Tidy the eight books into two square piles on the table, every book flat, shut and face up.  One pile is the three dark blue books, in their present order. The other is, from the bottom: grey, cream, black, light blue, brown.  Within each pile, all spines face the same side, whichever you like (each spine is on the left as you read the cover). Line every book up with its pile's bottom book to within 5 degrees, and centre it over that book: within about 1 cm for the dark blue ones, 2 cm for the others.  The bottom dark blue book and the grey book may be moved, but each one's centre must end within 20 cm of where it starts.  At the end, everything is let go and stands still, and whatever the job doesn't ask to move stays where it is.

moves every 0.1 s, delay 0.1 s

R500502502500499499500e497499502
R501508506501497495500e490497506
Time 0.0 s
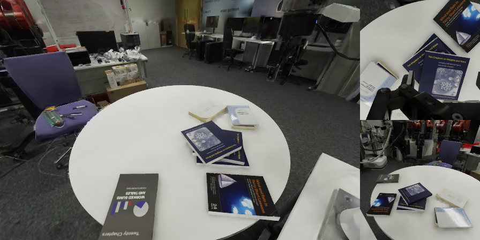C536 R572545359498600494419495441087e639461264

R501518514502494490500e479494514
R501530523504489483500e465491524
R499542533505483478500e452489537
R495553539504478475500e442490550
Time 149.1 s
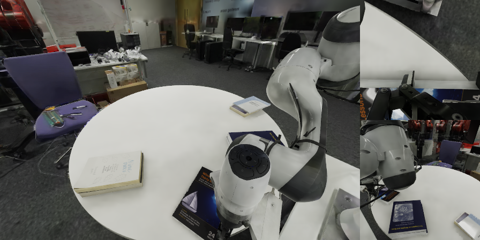C536 R529640291502600499443500418087e611525361

R462501513501525501500
R463501515501526501500
R465501517501526500500
R466501519501525500500
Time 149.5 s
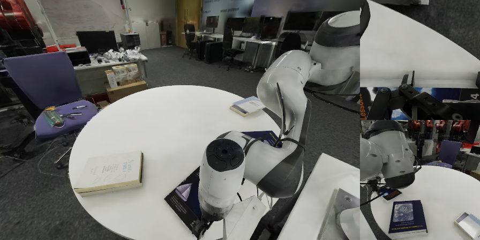C536 R518640295501600499427500431087e607527360

R469502521501524500500
R471502522501524500500
R475502522501522500500
R479503521501521499500
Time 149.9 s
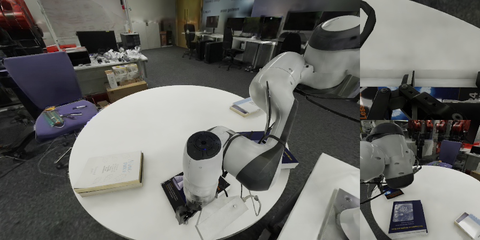C536 R507639302499600500412499452087e603530360

R482503520500519499500
R485504520500518499500
R488505519501516499500
R490506519501515498500
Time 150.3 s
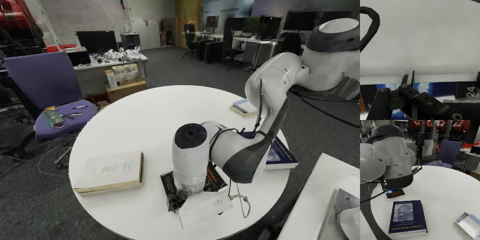C536 R501638308499600500405499467087e602531359

R491507517501514498500
R491507515500513498500
R495506510500510499500
R498505505500507499500e495498498
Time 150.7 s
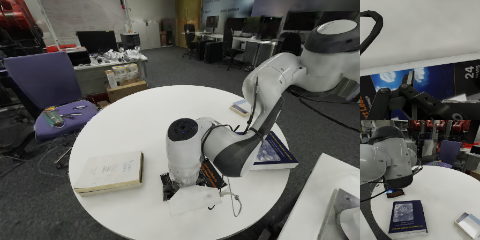C536 R498638313499600500403499478087e601532359

R501505501500505499500e496497498
R503505499500503499500
R503505499
R504505499
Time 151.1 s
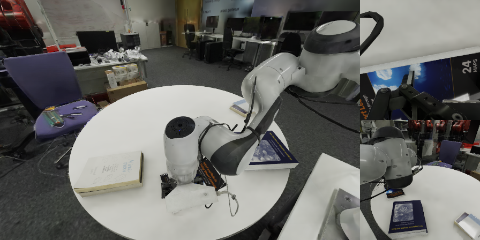C536 R497638314500600500402499481087e600532359

R504505500
R503505500
R503505500
R503505500
